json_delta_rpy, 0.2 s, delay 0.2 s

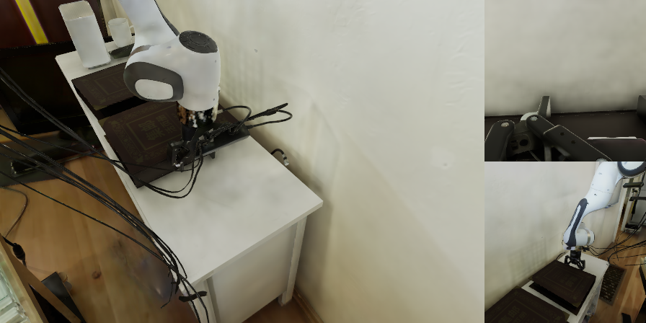R 510 -80 3, -2 18 -98, -98 18 6, 88. Camera 182 -589 570, 50 52 -69, 70 -72 -3

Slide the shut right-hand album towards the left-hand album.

{"arm": {"position": {"x": 4.0, "y": -7.3, "z": -4.7}, "rotation": {"roll": -0.2, "pitch": -0.6, "yaw": 0.3}}}
